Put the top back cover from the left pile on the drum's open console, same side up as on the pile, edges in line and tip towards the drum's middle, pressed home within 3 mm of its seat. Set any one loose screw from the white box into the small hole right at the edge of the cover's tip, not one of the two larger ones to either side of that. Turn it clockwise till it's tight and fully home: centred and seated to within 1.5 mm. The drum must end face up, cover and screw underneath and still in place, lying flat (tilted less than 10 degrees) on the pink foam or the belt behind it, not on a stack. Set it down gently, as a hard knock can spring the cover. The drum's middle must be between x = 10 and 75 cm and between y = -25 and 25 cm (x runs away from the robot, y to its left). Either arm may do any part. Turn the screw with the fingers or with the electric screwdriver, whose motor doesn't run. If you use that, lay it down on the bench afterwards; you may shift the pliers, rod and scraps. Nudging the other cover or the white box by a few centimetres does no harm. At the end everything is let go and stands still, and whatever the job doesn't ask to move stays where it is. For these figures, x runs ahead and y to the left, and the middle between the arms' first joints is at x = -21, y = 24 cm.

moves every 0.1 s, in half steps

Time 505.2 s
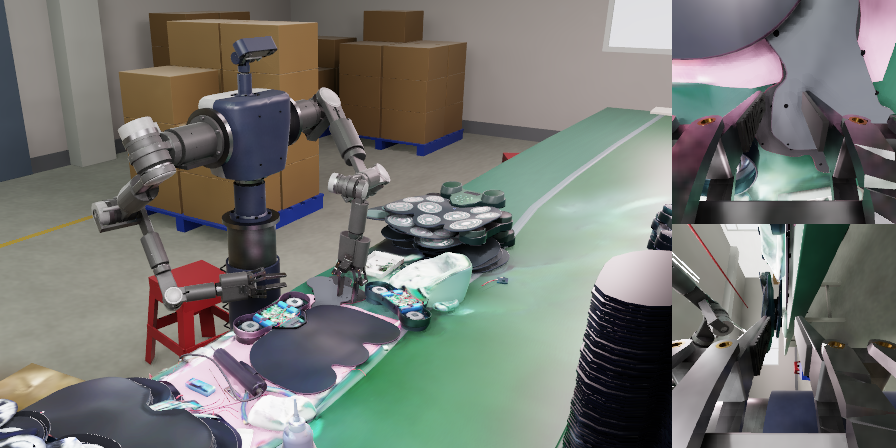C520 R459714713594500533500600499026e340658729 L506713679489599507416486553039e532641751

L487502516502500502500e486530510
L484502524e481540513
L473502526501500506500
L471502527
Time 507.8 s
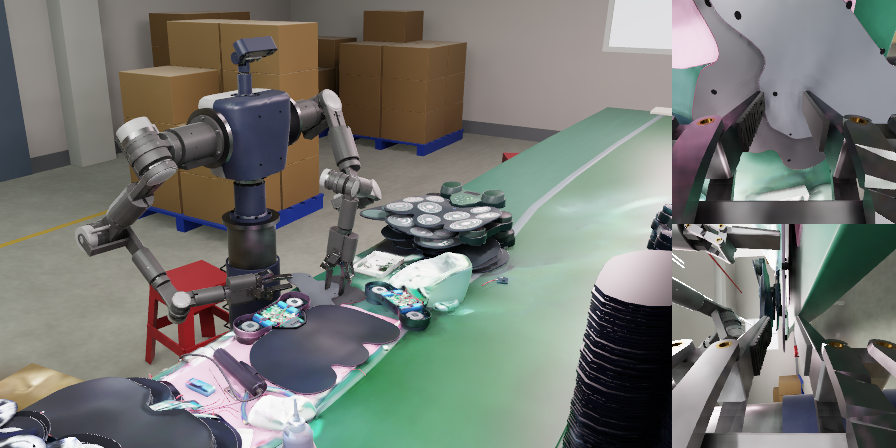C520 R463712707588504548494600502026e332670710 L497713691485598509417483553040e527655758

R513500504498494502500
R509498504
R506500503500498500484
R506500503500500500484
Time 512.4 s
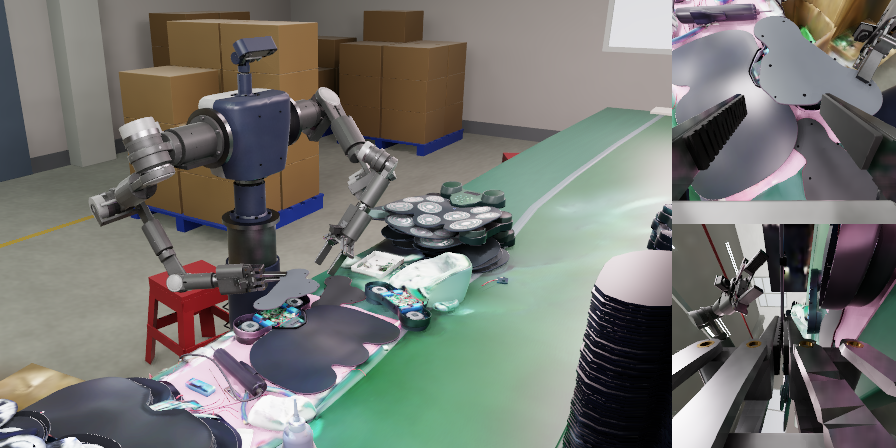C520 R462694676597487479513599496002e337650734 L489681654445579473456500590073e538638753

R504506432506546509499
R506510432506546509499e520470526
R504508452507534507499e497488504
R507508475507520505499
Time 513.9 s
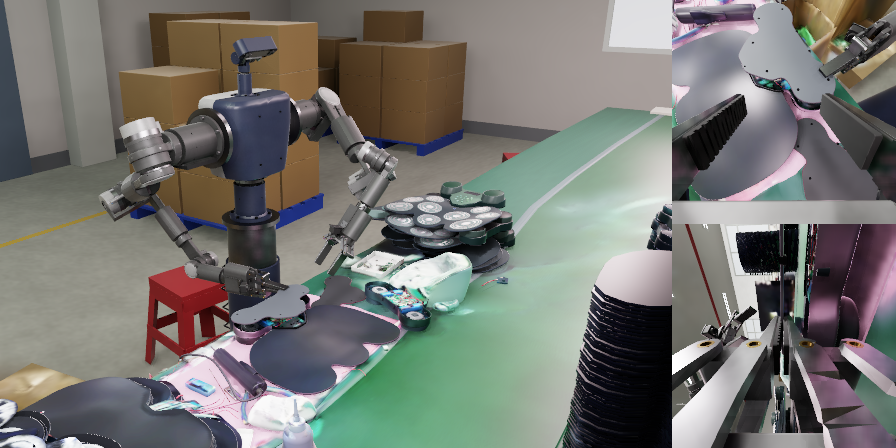C520 R463698663587497450503600500002e342645740 L489681654445579473456500590073e538638753

R503510509506500503499
R503510509506500503499
R501508508506500503499e487500494
R501506504e487502492
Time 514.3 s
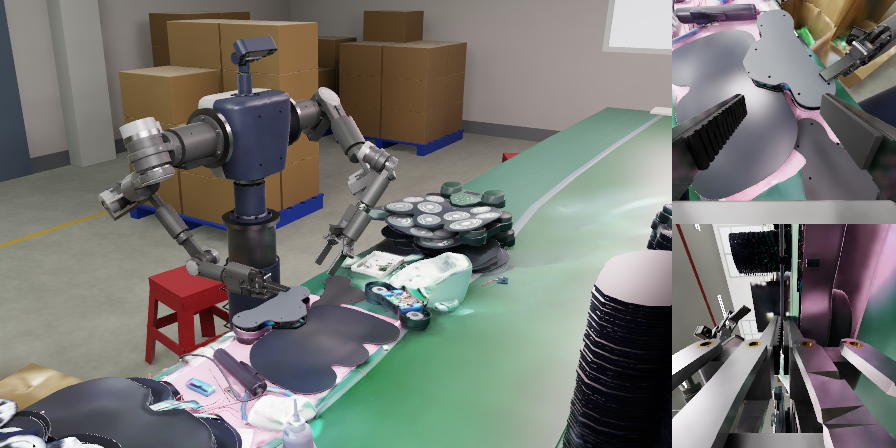C520 R464700664587501450501600503002e341644740 L489681654445579473456500590073e538638753

R501502504
hold
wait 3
R499502504502498500499
R499504506
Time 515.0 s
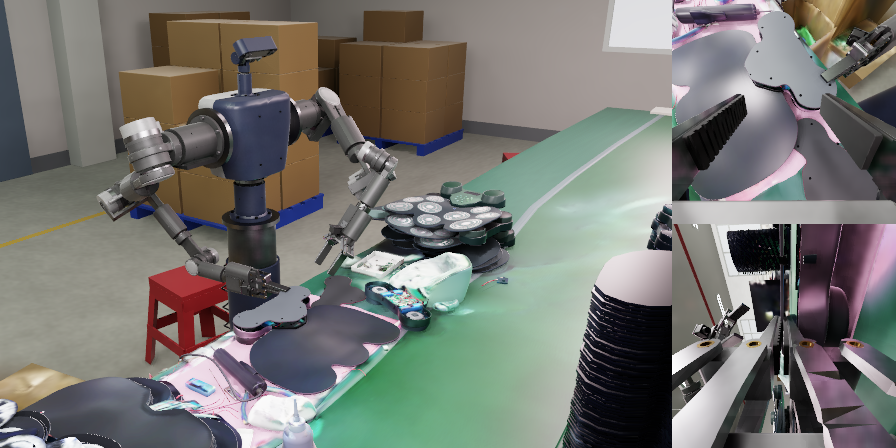C520 R464701665587501451501600504002e340644739 L489681654445579473456500590073e538638753

R499504504
hold
R500498500500500500514
R500498500500500500510
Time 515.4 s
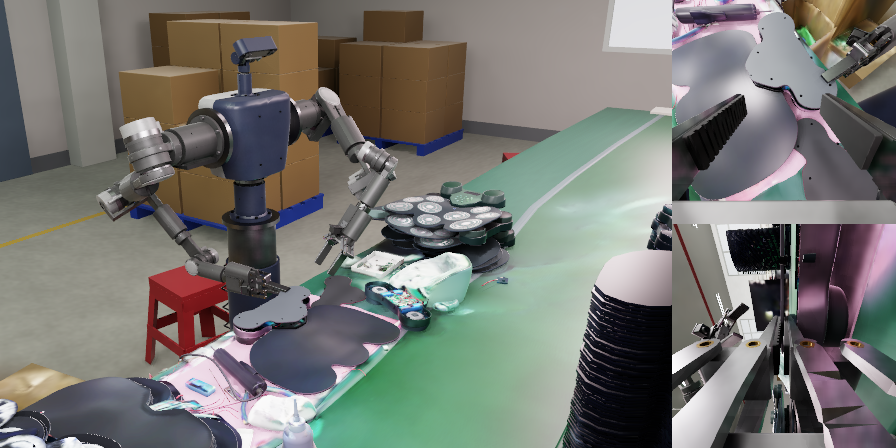C520 R464701665587501451501600504007e340644739 L489681654445579473456500590073e538638753

R500500500500500500508
hold
R498498502
R493498503
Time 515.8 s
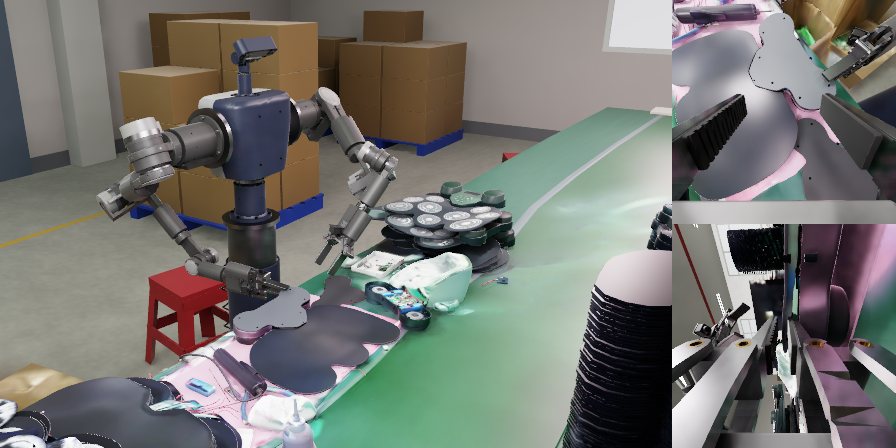C520 R464700665587501451501600504011e340644739 L489681654445579473456500590073e538638753

R484500511500498500500
R476500518500496498500
R473500524500492498500
R475500526500490500500
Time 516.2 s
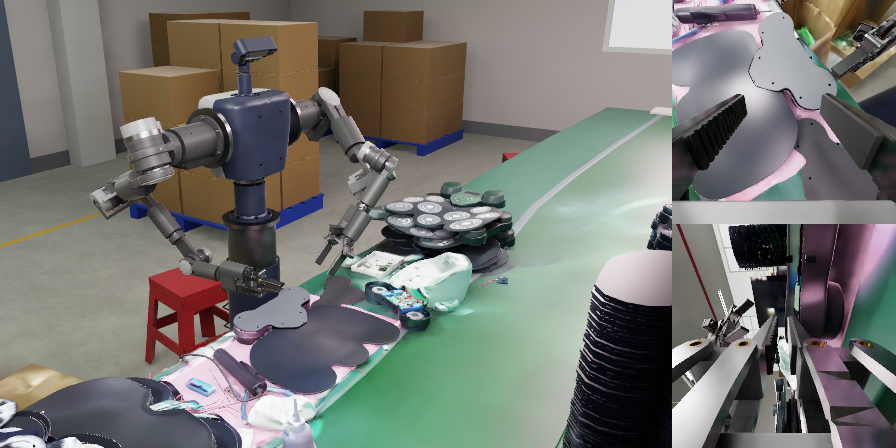C520 R459700669589500454502600504011e335643738 L489681654445579473456500590073e538638753

R482500521500492500500
R489500514500494500500
R495500507
hold
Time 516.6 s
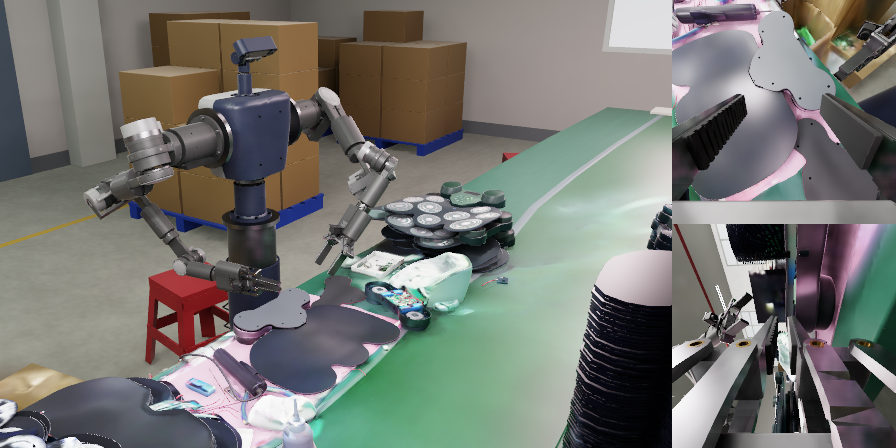C520 R457700671590500457502600504011e331642735 L489681654445579473456500590073e538638754

hold
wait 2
R501490504497488491500 L513496508
R500482510497478485500 L525490517
R502462521494452475500 L557484536
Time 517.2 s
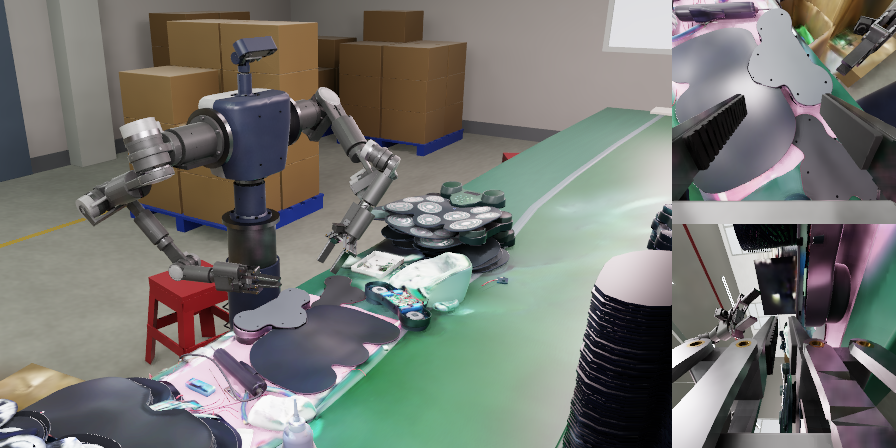C520 R457696673595492469510599505011e325648726 L492680657445579474457500590073e541637756

R503446529496432467500e427598341 L580474553e566484550
R502440533493422468500e448600314 L595472559e575478560
R501440527495422473500 L605470563
R503436515486420477495 L603470561
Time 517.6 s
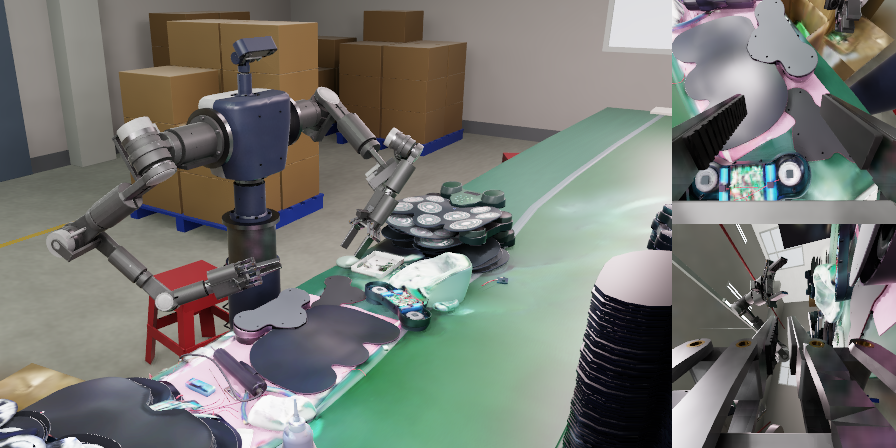C520 R458683679593470521527595516009e315667688 L510674669445579474457499590073e553634766

R508436501477422480495e541580270 L604468557
R519444451458444482493e564560300 L607468547
R534456400444468482500 L611466540498496502500
R527476393433472490500 L615466525497494504500
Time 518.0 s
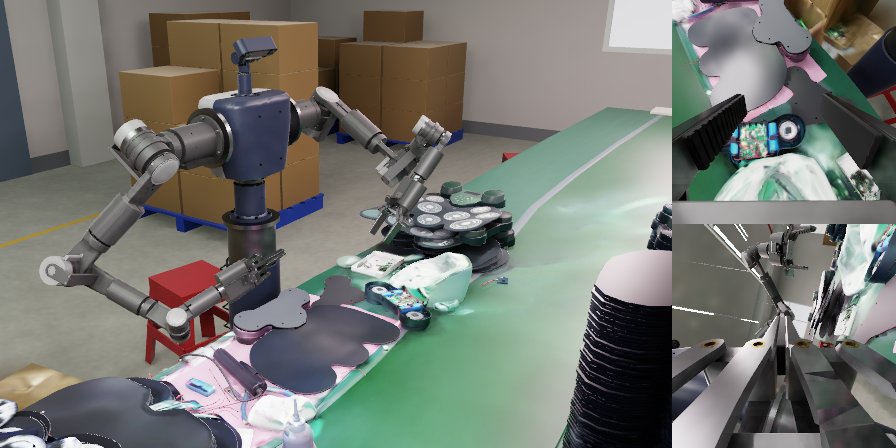C520 R461673669574474562534594499000e326676645 L531667678444578473457500590073e561628774

R517494402425472497500 L618468513500494502500
R511518404413464511500e568434291 L599470503500496502500
R509536406402458523500e589402286 L582472498500496502500
R499524425410456517500 L555480498
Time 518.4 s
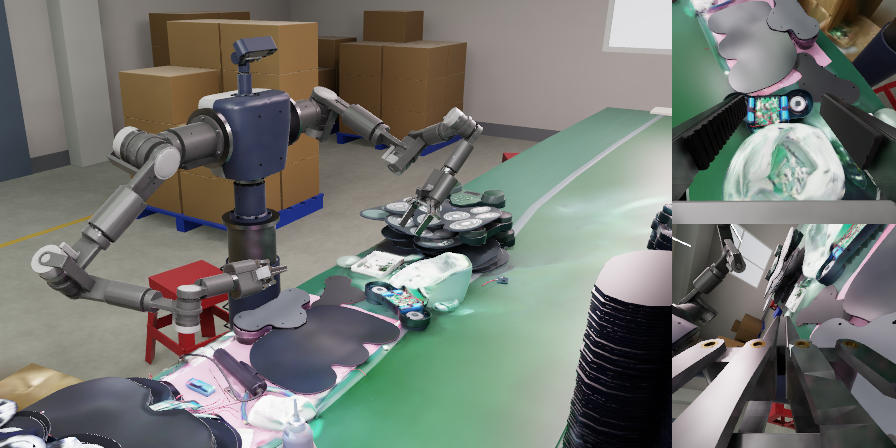C520 R462679651553527581531582453000e341664605 L551662680444578471454500589073e564618774

R488510451423452511500 L533484498500498502500e495482485
R486508463431450510500 L514494499e492500488
R491508462433452509500 L501496496
R496506467444458506500
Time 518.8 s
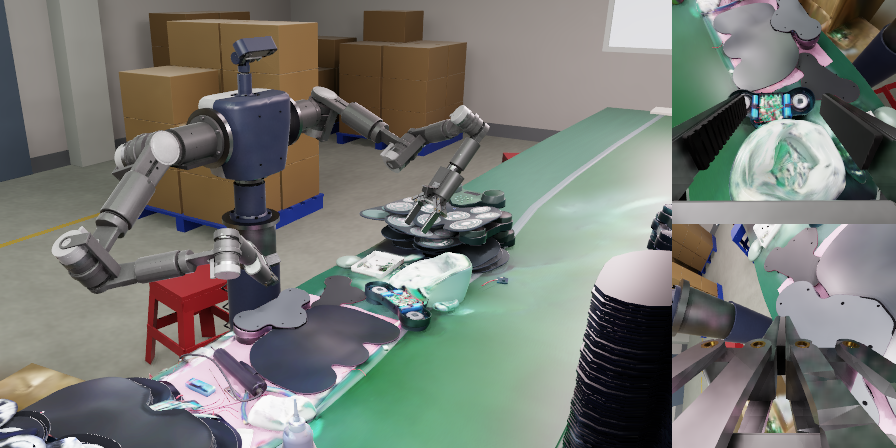C520 R457684643520569570546556431000e363651586 L554660680443577471454500589073e563616772

R501504474453464504500
R502500486469476503500
R501496496482486501500
R500500498492494501500
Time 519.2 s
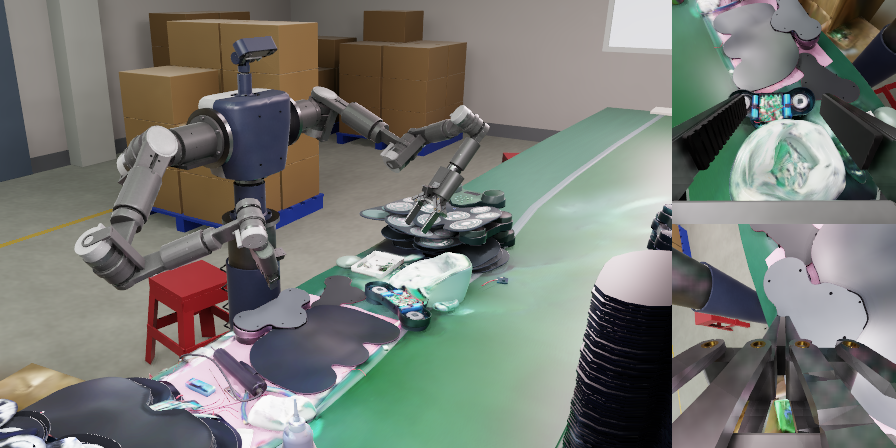C520 R456685640508582556555543429000e377648584 L554660680443577471454500589073e563616772

hold
hold
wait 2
R504508499
R506518499
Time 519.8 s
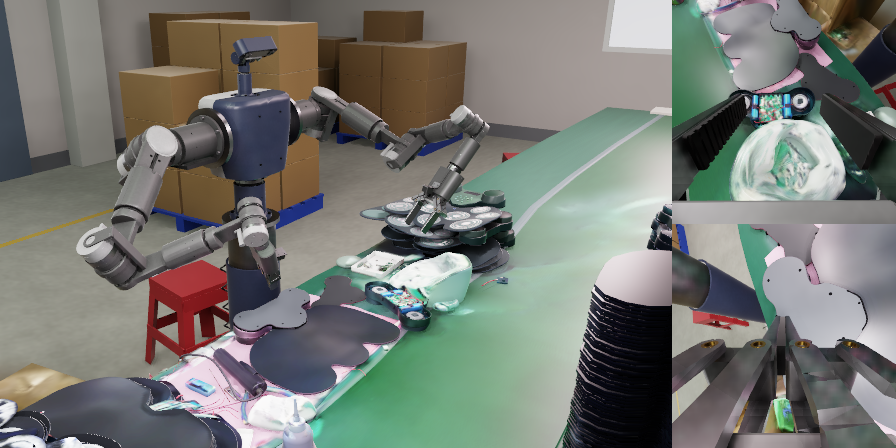C520 R457686640508583555555543428000e378649584 L554660680443577471454500589073e563616772

R507536505
R508552510
R506558513
R503558515
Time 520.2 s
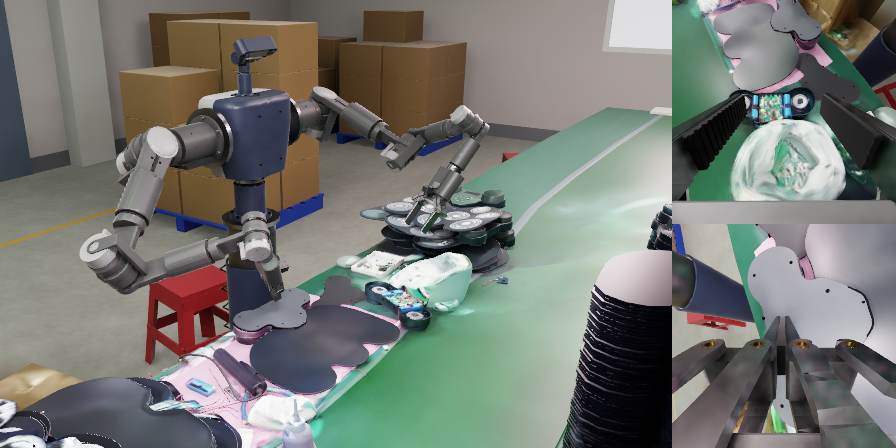C520 R459696642508583555556542428000e377652586 L554660680443577471454500589073e563616772

R501544508e489508506
R500530502e492500501
R501522496
R503518496
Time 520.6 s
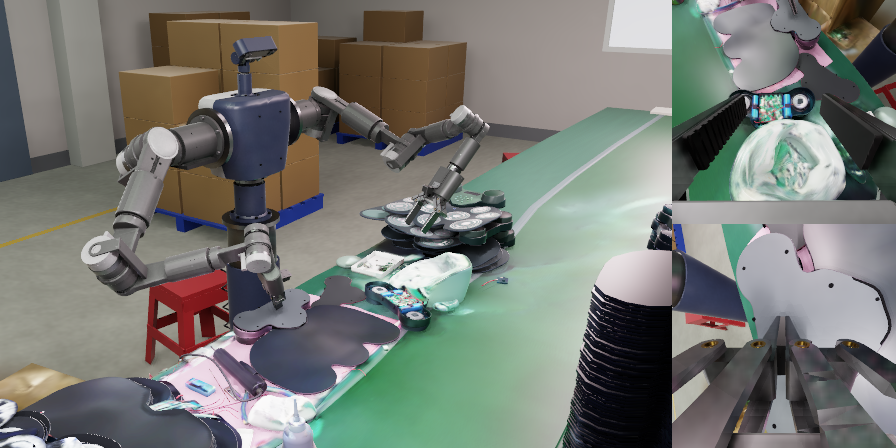C520 R459702643508583556556543429000e376654587 L554660680443577471454500589073e563616772

R503512496
R503510496
R500504498
Re497492495
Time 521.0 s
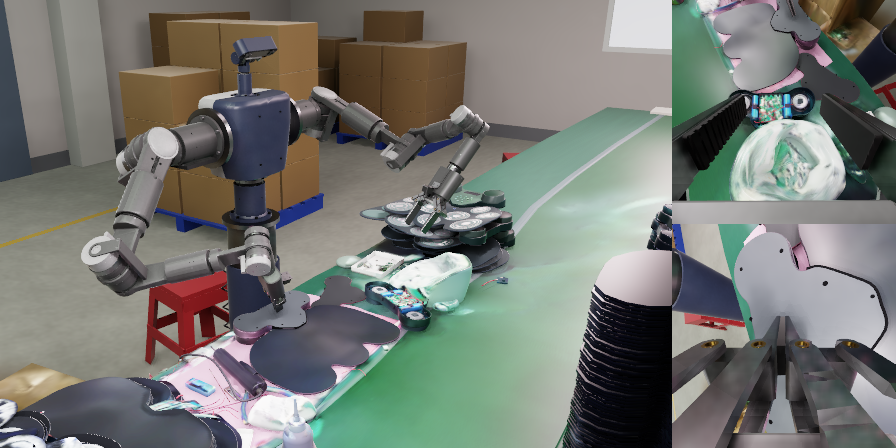C520 R459703642508583556555543429000e376654587 L554660680443577471454500589073e563616772

R502490502
R504476503
R511448504
R517424505
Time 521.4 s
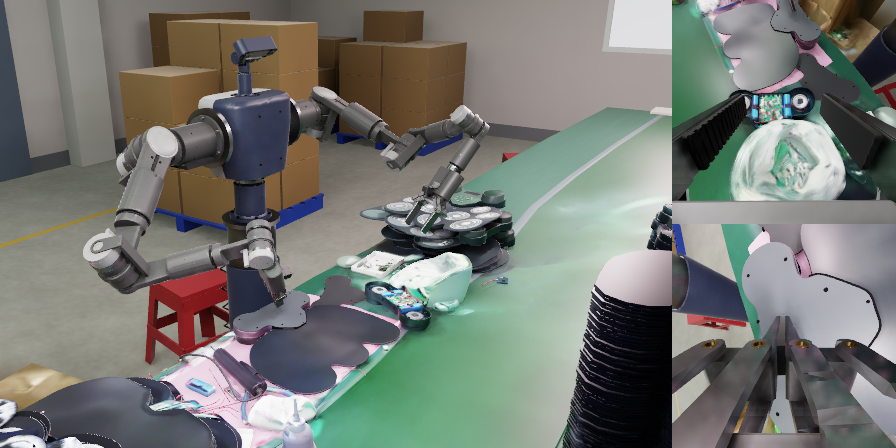C520 R460697642507583556554544428000e379651586 L554660680443577471454500589073e563616772

R519422505
R515432507
R507454507
R503470507
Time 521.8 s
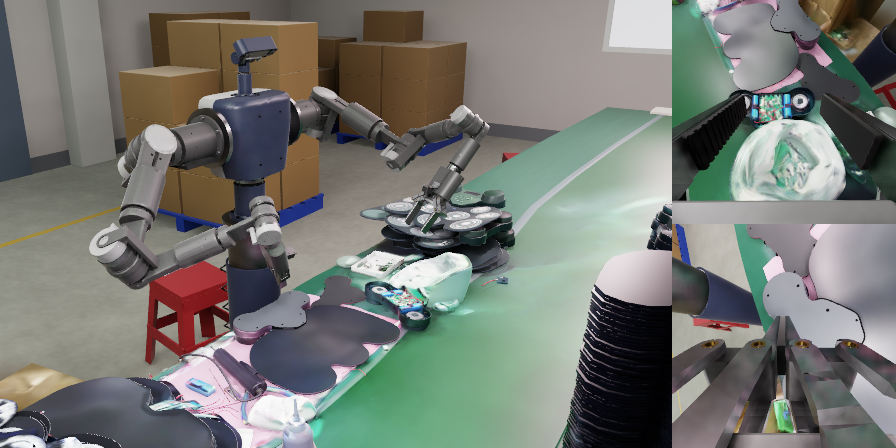C520 R462685644507583555555543428000e384648584 L554660680443577471454500589073e563616772

R501486504e501484492
R502496502e497488493
R498500498
hold
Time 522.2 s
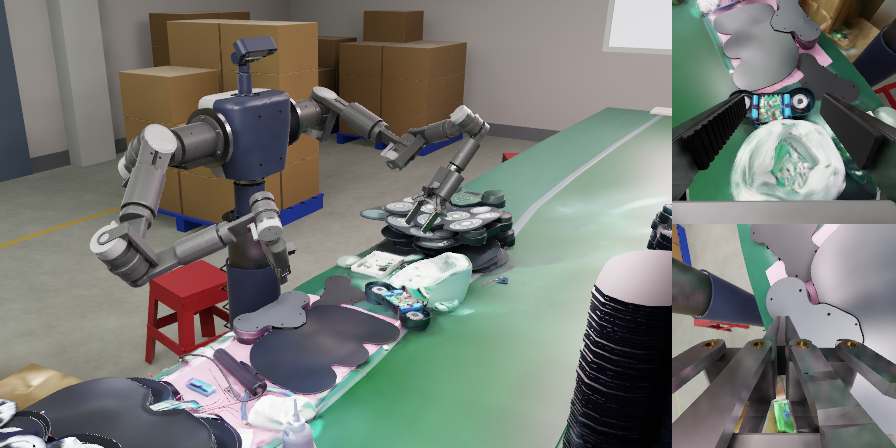C520 R463683645508583556555543429000e386646584 L554660680443577471454500589073e563616772

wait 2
R521502506499502496514
R545502512499502494506
R587502534498506487509
R624502555498510479500
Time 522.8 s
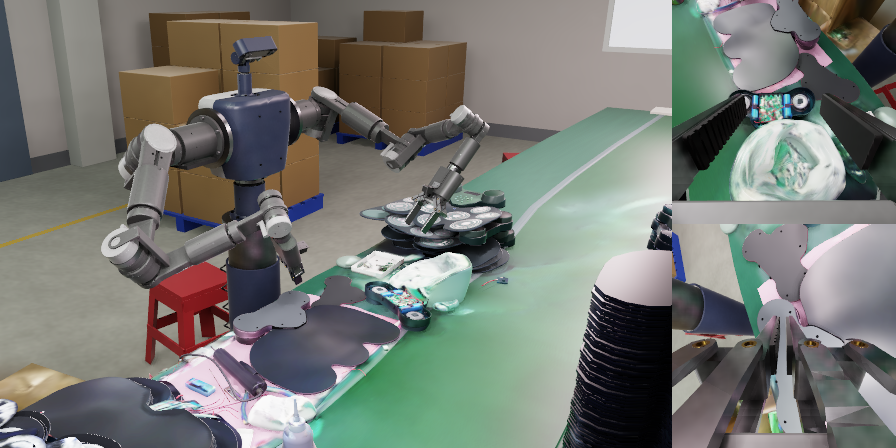C520 R476684649516583554555537426007e393649587 L554660680443577471454500589073e563616772

R639502577496510477510
R641504588496510477509
R638504606498508475512
R630508616498508477508
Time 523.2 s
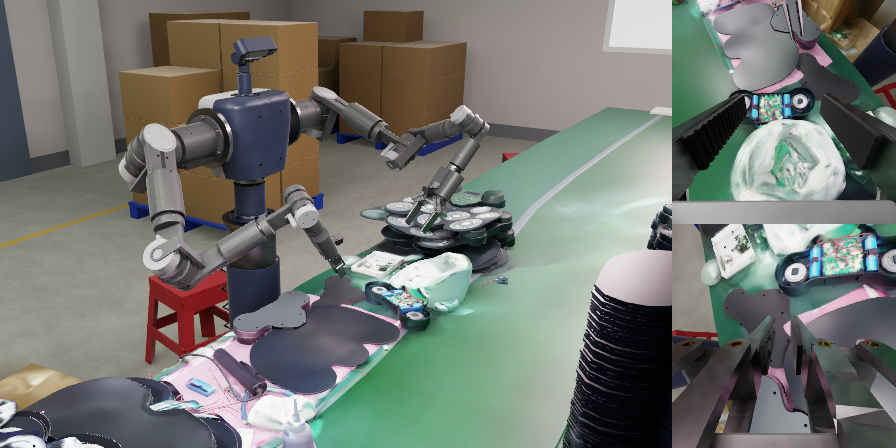C520 R505686666535580548553525419018e409656598 L554660680443577471454500589073e563616772

R608516633498504475510
R592520644500502476507
R569530652502502476507
R553534658504500476500
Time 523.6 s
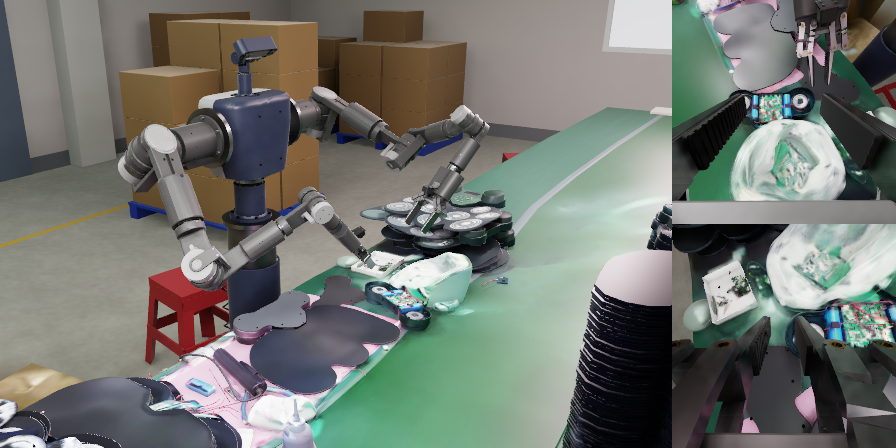C520 R525691693551573545554514417027e419666616 L554660680443577471454500589073e563616772

R525540659506496477500
R511538656506496477500
R490538649506494477500
R478532646506492477500
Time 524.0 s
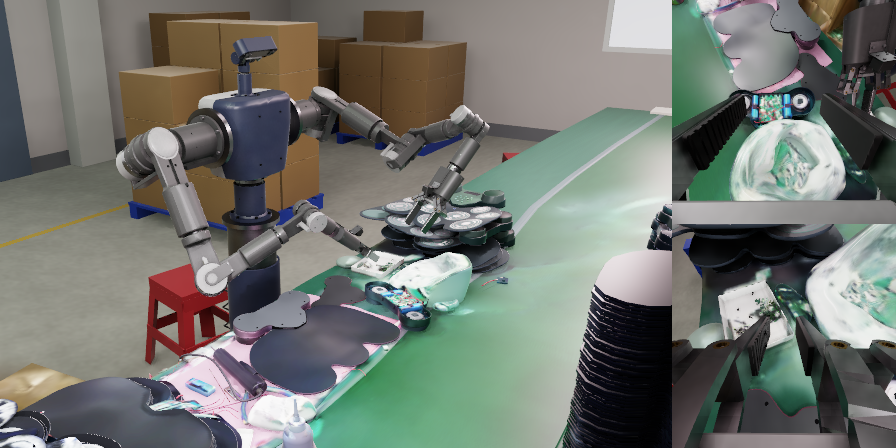C520 R528698722563561549557507418027e416678633 L554660680443577471454500589073e563616772

R467526630506494479500
R461514619506494479500e454536555
R475516595507494481500e465524538
R493522576507496485500
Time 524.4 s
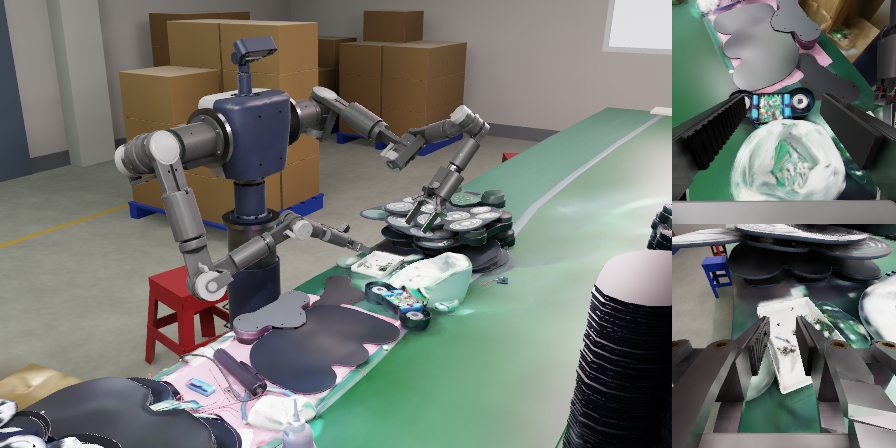C520 R523701744570547554561501421027e408684644 L554660680443577471454500589073e563616772

R515534553506498491500
R531536542507498493500
R526530523
R516520515
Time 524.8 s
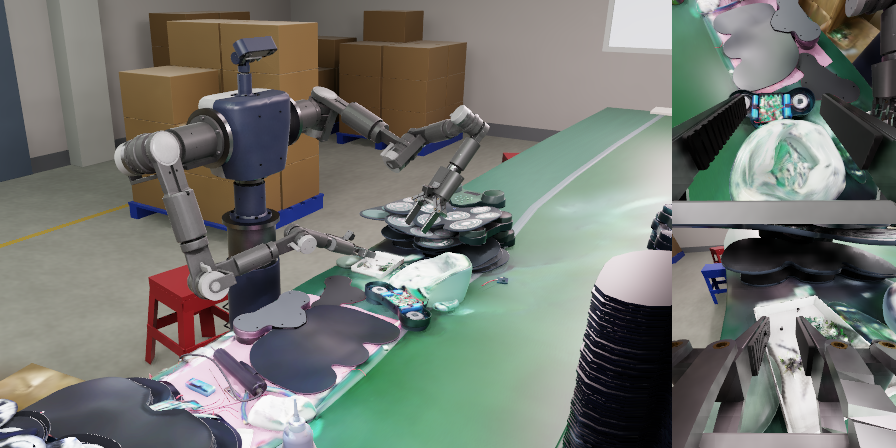C520 R528708750572543555561501420027e408686649 L554660680443577471454500589073e563616772

R507508507
hold
hold
hold
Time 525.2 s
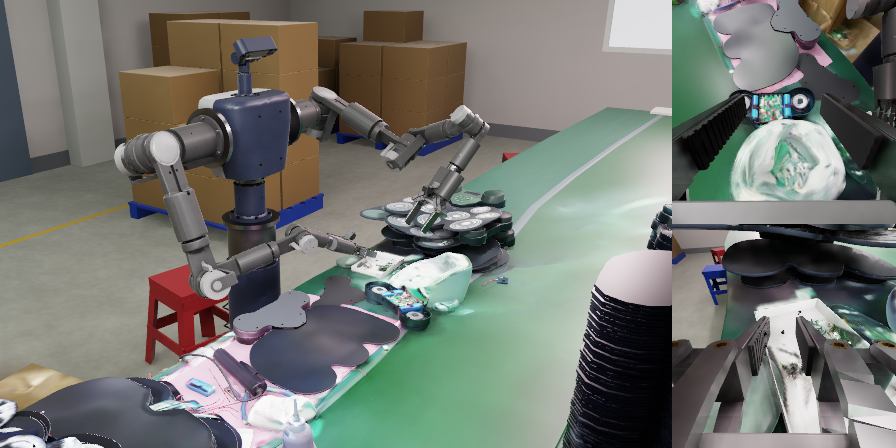C520 R529708751572542555561501421027e409685650 L554660680443577471454500589073e563616772

R505504505500502498487
R511508508500502498487
R508510510500500500491
R509508508
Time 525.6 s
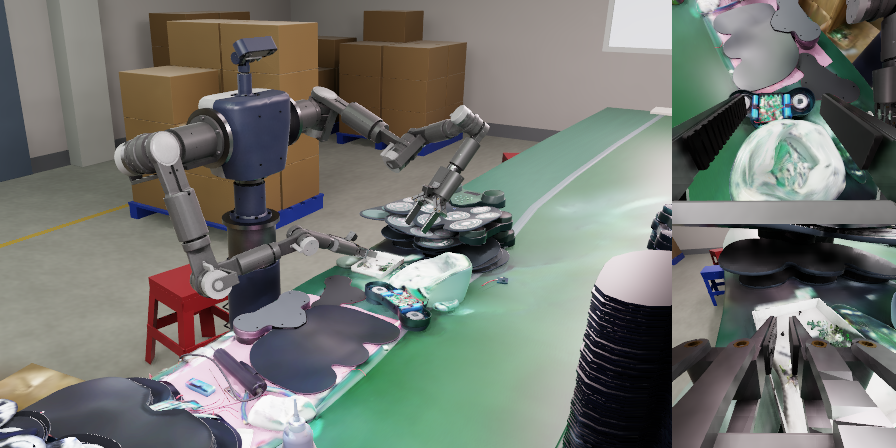C520 R531709753572542555560500420013e409685652 L554660680443577471454500589073e563616772

R509506508
R507506507
R505506505500502500500
R505504505
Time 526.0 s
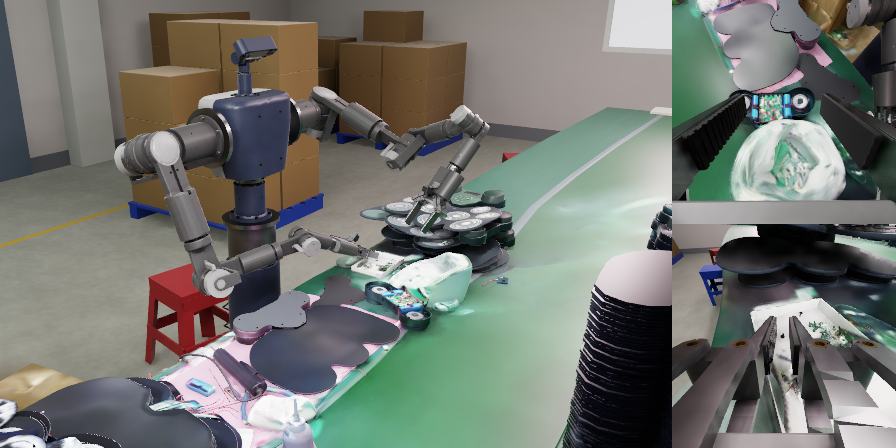C520 R532710754573542555560500420013e410685653 L554660680443577471454500589073e563616772

R505504507
R505504505
R505504505
R503504505
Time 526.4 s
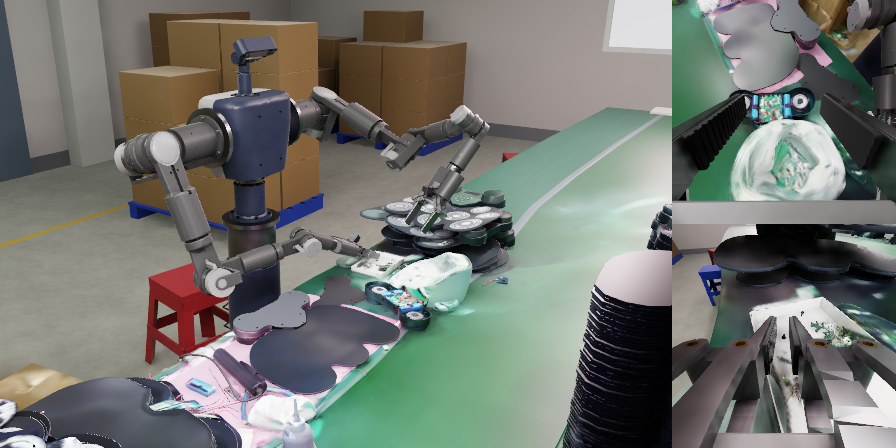C520 R533711755573542554560501420013e410685655 L554660680443577471454500589073e563616772

R502504502
R500504500
R500504500
R500506500
